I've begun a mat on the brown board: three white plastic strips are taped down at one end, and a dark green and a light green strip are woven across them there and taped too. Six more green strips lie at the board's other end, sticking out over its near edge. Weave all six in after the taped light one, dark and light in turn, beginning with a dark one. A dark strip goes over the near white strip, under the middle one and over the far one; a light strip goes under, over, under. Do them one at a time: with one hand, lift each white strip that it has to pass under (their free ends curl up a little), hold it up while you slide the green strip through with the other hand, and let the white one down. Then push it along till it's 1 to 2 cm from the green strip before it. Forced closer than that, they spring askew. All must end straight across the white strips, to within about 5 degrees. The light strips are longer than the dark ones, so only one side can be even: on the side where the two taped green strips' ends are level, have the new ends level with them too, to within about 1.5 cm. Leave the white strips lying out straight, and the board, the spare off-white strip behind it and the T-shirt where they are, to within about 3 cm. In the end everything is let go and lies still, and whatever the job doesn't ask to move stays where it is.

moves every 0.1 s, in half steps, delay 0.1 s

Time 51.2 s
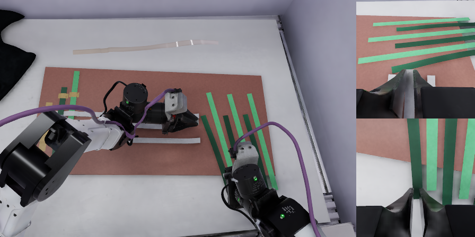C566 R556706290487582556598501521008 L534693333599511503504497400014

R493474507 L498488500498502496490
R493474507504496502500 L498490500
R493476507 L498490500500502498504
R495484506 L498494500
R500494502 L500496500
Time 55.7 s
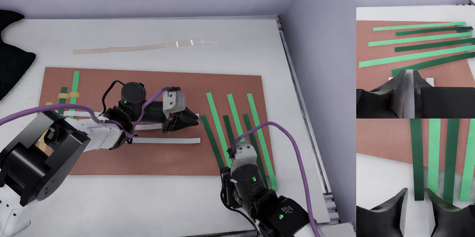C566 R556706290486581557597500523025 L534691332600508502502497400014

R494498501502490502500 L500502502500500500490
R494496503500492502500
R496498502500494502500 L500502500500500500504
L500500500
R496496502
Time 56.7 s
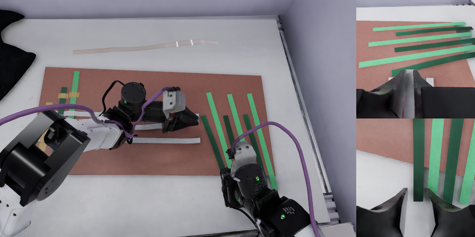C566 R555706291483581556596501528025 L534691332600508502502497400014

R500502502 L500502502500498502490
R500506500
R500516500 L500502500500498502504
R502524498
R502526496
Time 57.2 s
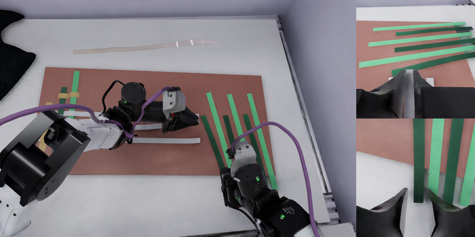C566 R555707291483580557596501528025 L534691332600508502502497400014

R500520498 L500502502500498502490
R500510502
R500508502 L500500502500500500504
R500506500500502500483
R502506496498502498483
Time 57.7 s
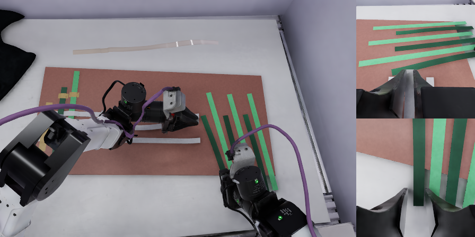C566 R555709291482580558596501527023 L534691332600509502503496400014

R502506496498502498488 L500498500500500500490
R502506496498502500495
R504506496498502498494 L500498500500500500504
R504506496498502498494
R503506494
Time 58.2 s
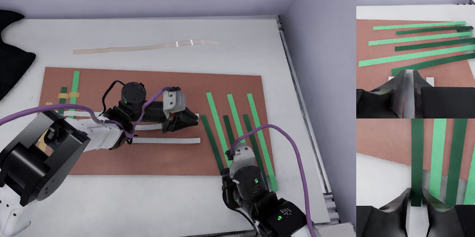C566 R555709291482580558596501527015 L534691332600509502503496400014

R504506496498502498504 L500498500500500500490
R505506494
R505506494496502498490 L500498500500500500504
R505498494
R505490494496500498504
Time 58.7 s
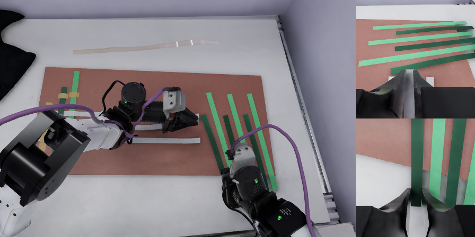C566 R555709292483579558596502527015 L534691333600509502503496400014

R507474495 L500498500500500500490
R507458495
R506452497 L502498500500500500504
R502450500
R499458506
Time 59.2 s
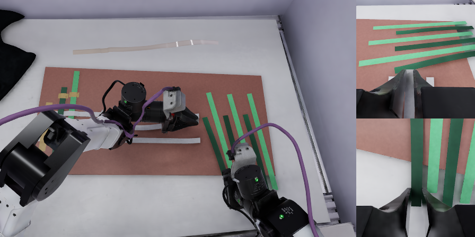C566 R556708290485582555596500526015 L534691333600509502503496400014

R497464510506498505500 L500498500500500498490
R494466513507498505500
R490466515507496505500 L500498500502500498504
R488468515507496505500
R488466517507496505500
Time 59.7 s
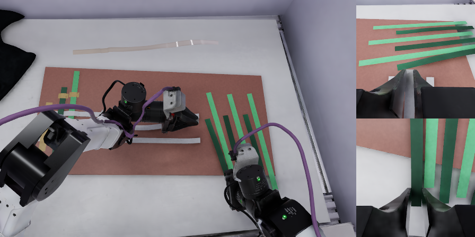C566 R558707289486583554597500525015 L534691333600509503503496400014

R488470515509496505500 L500498500502500498490
R491480509506496505500
R496494504 L500498500500500500504
R498500500
hold
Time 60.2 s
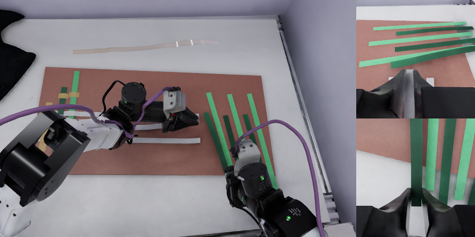C566 R556703291483580557596501527015 L534691332600509502503497400014

L500500500500500500490
hold
L500502500500500500504
hold
R494498501500506500500
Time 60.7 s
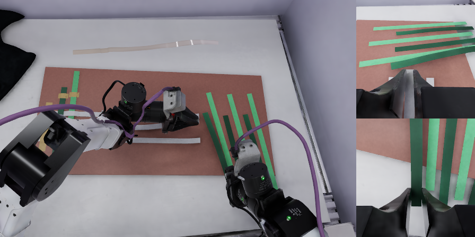C566 R556703291483580557596501527015 L534691332600509502503497400014

R490498501500510500500 L500500500500500500490
R476496499502520500500
R466494500504532500500 L500500500500500500504
R456490501506542501500
R453488507508552501500
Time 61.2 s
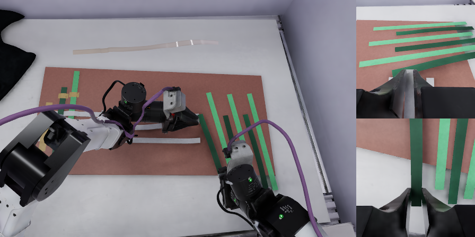C566 R551702289485582556597501525015 L534691332600509502503497400014

R447488508510550501500 L500500500500500500490
R443490510512546501500
R439496509510536503500 L500500500500500500504
R436500511508530503500
R445508510506522503500
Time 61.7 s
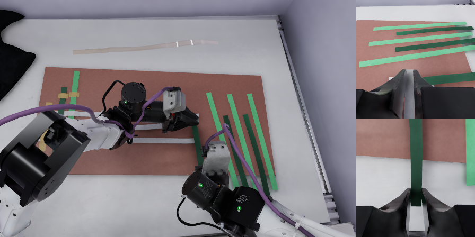C566 R537702289496582556600499509015 L534691333600509502503497400014

R449516510504518502500 L500502500500500500490
R465516508504514502500 L502508500499500506490
R475512509506512503500 L504514500498500514504
R487504509508508503500 L510530499499500526500
R495498507508506501500 L514538502500500538500
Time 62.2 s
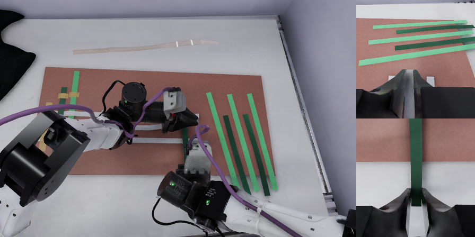C566 R528705289499584554600499503015 L534692333599511503503497400014

R501496506508506501500 L518534502500500538490
R503496506508506499500 L514532502500500536490
R504498504506504499500 L504524502499500526519
R506498505506504499500 L498518502498500518519
R506498505506504499500 L498508502499500510517
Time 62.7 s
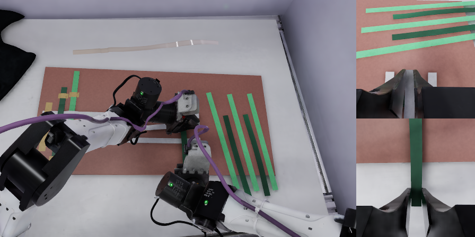C566 R527705289499583555600501502015 L536698332596529503504497400022

R506498505506504499500 L502498504
R504500502 L499486506
R504502500 L495480506
R504502498 L479466506
R504504498 L465454504
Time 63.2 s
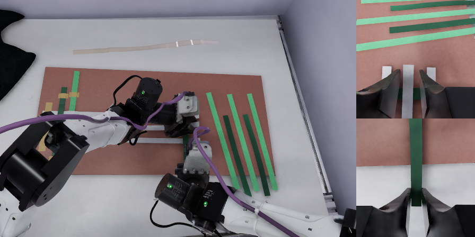C566 R527705290500582558600500500015 L535699332595532502504496400031

R494504501 L439452503502498502500
R484504502 L415464500
R479504504 L416484496495498506500
R459498509 L414498492493498505500
R442492517 L413508486491498507500
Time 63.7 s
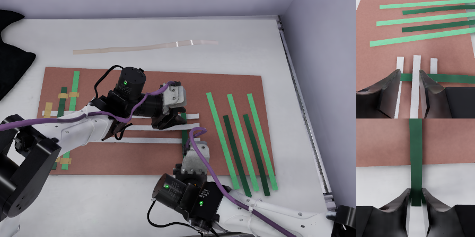C566 R526706290501582557600499500015 L524689335595532508508500400031

R429490522 L405510483491498507500
R446494516 L427506488493500505500
R448494516 L427502488496502504500
R446494516 L425504485494502503500
R431494520500500500490 L410508480491500505500
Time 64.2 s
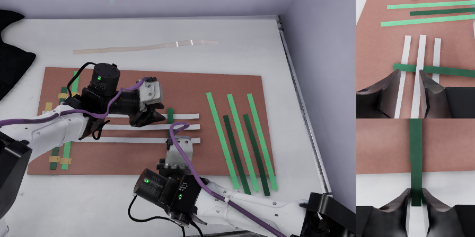C566 R516706293500582558600500500015 L510687335593534513514500401031

R446496514 L425508483491500505500
R450498512500500498504 L425504483492500503500
R454498511 L426508479492502503500
R442496515 L410512478489502505500
R454496513498500498490 L426512479489502505500
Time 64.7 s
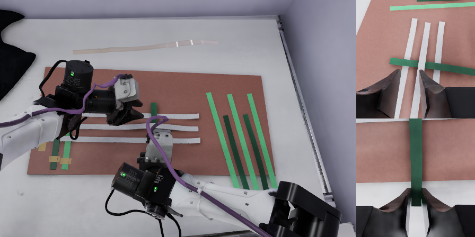C566 R503705297499581558600501500015 L495685336591537518519500402031

R456498511 L426508479490502503500
R456498511498500496504 L427512471488502503500
R444498516 L415512470488502503500
R454500511 L426512475488502503500
R459500507499500494490 L431510474488502501500
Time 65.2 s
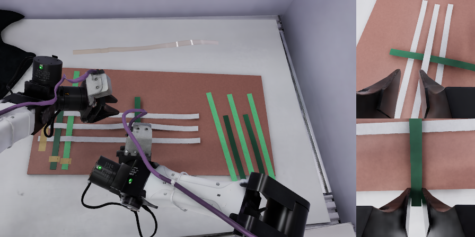C566 R491705300498581559600502500015 L478683337589540523525502403031

R457500505497500494490 L431510470486504500500
R445500508497500494504 L419506473486502500500
R457502505 L432502476488502499500
R462504500497500494500 L436494479492502497500
R462504496497500494490 L438486481494504495500
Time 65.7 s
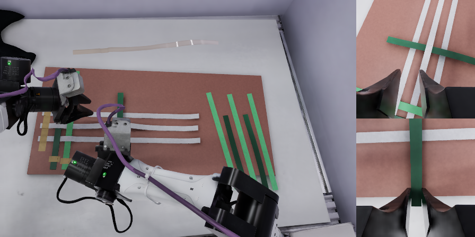C566 R480705303498581559600503500015 L463685336585545526530500405031

R448504496497500494490 L425482485494502495500
R458504495497500494504 L439482489494502495500
R464506496495500493500 L440486483493502493500
R470504495495502491500 L442490477491502493500
R462504498495502493490 L428490480489500493500
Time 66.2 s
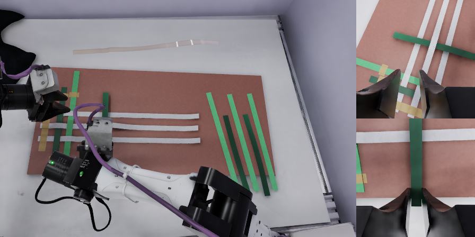C566 R469705303498581558600502500015 L449682337583548530533502406031

R470504495495500493490 L439492485489500493500
R475508491495500491504 L447498484489502491500
R479506492495500491500 L460508479485504488500
R474504495495500493500 L458512479483502488500
R483506494495500491490 L464508482485500486500
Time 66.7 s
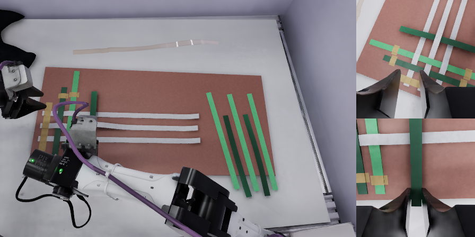C566 R460706304498581558600503500015 L434679337580550534536506407031

R488506497495500491490 L478506483487502486500
R490506501495500491504 L488506484488502484500
R492506501495500493500 L491506487488502484500
R496506502497500494500 L493508489488500484500
R502504504496500496490 L499508490486500484500
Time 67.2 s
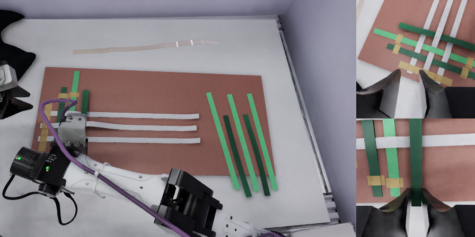C566 R455706305498581558600503500015 L428679336579551535537506407031

R501502506 L505508491488500484500
R501502512496500498504 L509508493488500484500
R501502512 L509510493488500484500
R507504513496498498500 L509510493488500484500
R509504511494498499490 L509510493488500484500
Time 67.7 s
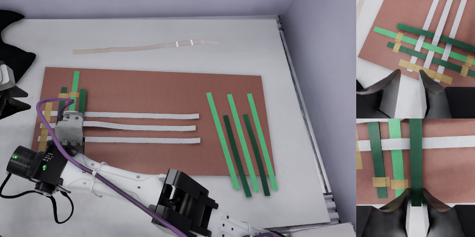C566 R453706305498581558600503500015 L427678336579551534537505407031

R509504509 L507508493490500485500
R509504507494498497504 L507502495493500489500
R509504505494498497500 L504494496499500494500
R508502501494496497500 L504494500
R508502501494496497490 L502496500
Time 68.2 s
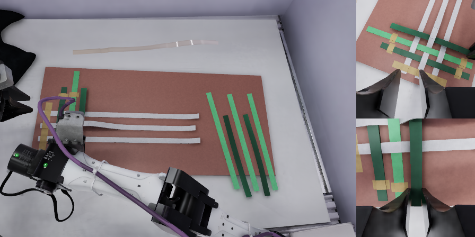C566 R453706306498581558600504499015 L428680335582548532537497407031

R508502501494496497490
R506502499496498500504
hold
R500496496
R496490498500500502490
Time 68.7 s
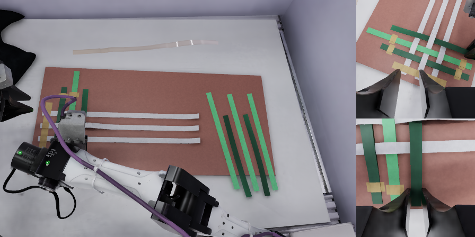C566 R454708307499583556600502500015 L428680335582547532537497407031

R496490498
R496490498500500502504
R496490498
R496490498
R498490498500500502490
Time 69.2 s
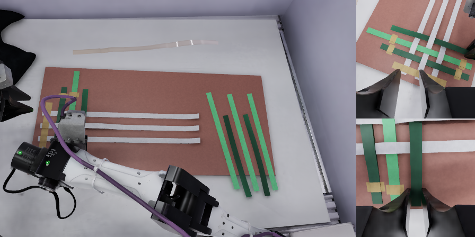C566 R454708307498583556600502500015 L428680335582547532537497407031

R498490498
R498490500500500502504
R498490500
R498490500
R496490500500500502490
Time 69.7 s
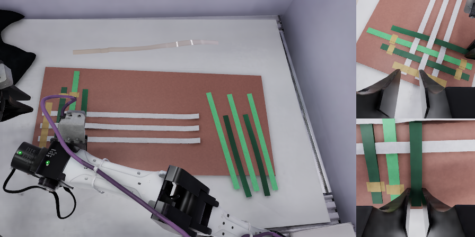C566 R454708307498583556600502500015 L428680335582547532537498407031

R496490502
R498492502502500502504
R500496504
hold
R502500504502502500490
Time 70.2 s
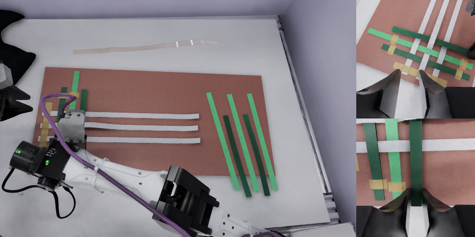C566 R454706306497583555600503501015 L428679335582547532537498407031

R502504502
R502506502502500498504
R502506502
R504506502
R504506504502500498490
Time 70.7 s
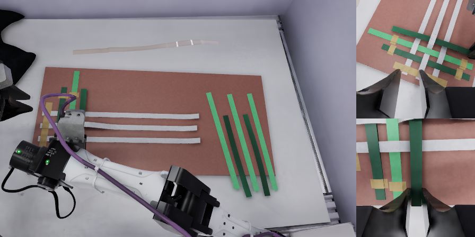C566 R454706306497583555600503501015 L428679335582547532537498407031

R504504504
R500500504502502500504
hold
hold
R500498502500500500490
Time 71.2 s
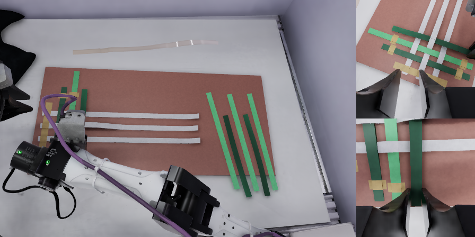C566 R454707306498583556600503501015 L428679335582548532537498407031

hold
R500498500500500500504
hold
hold
R500498500500500500490
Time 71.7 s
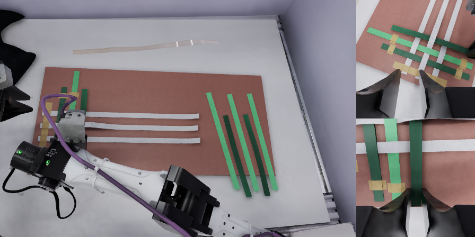C566 R454707306498583556600503500015 L428680335582548532537498407031

hold
R500500500500500500504
hold
hold
R500500500500500500490
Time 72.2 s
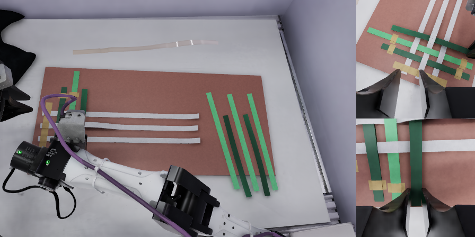C566 R454707306498583556600503500015 L428680335582548532537498407031

hold
R500500500500500500504
hold
hold
R500500500500500500490
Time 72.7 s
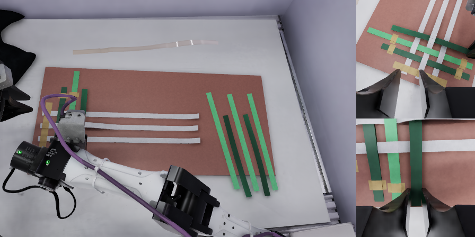C566 R454707306498583556600503500015 L428680335582548532537498407031

hold
R500500500500500500504
hold
hold
R500500500500500500490
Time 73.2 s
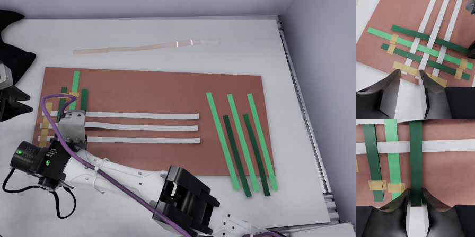C566 R454707306498583556600503500015 L428680335582548532537498407031

hold
R500500500500500500504
hold
hold
R500500500500500500490
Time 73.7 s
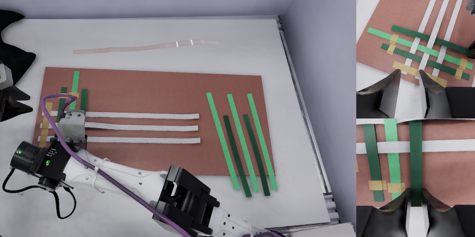C566 R454707306498583556600503500015 L428680335582548532537498407031

hold
R500500500500500500504
R500498500500500500514
R500498500500500500512
R500498500500500500509
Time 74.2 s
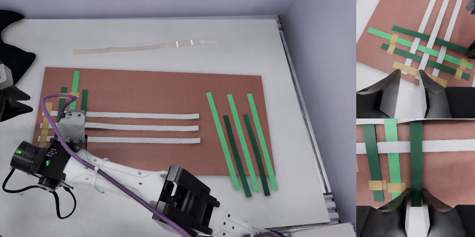C566 R454707306498583556600503500021 L428680335582548532537498407031

hold
R500496498
R498492496
R499484490
R500474486
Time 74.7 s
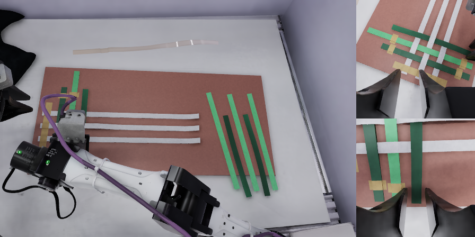C566 R454706307497583556600503500026 L428680335582548532537498407031

R502468480
R503460472
R512456469
R518456468
R541464473498498500500 L514502500498502500500
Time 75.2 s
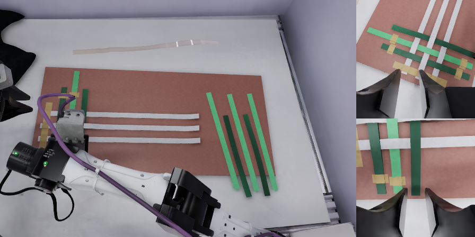C566 R455701304497583556600503500026 L428680335582548532537498407031

R565482479498496498500 L527504497
R584500484496494496500 L553506494500506500500
R584504489496494500500 L575508493500508500500
R561506495496492502500 L569500498504506500500
R557506498496492504500 L568498504504504502500
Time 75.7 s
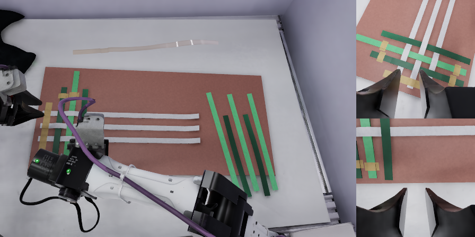C566 R470695300499583556600500502026 L437682333584548527533496406031

R557512496494492503500 L568502506504502502500
R570518490492490501500 L578504507504502502500
R551516490492490501500 L561502509
R553512490492490503500 L563500511506500503500
R558514489492488503500 L563500513506500503500
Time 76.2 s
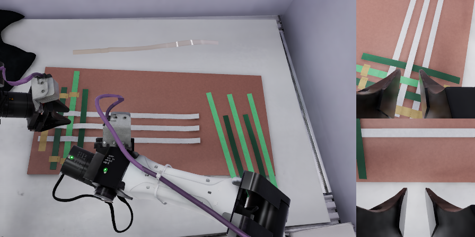C566 R483693300497583556600501504026 L452684329585548521527495404031

R578520485490488499500 L577504509506502503500
R560518487490490499500 L565500510
R556516488492490501500 L565500512506500501500
R560522487490488499500 L567498514506500501500
R581528481488486497500 L579500513508500501500
